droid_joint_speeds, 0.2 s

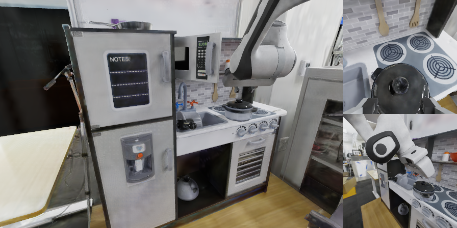R joints -19 20 -9 -128 5 182 46, 571 -310 144, 48 -30 -82, -54 -84 0, 45. Camera 120 332 290, 81 -49 -33, -52 -85 -3

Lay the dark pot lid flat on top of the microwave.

[-0.14, 0.34, 0.12, 0.27, -0.04, 0.07, 0.02, 0.39]
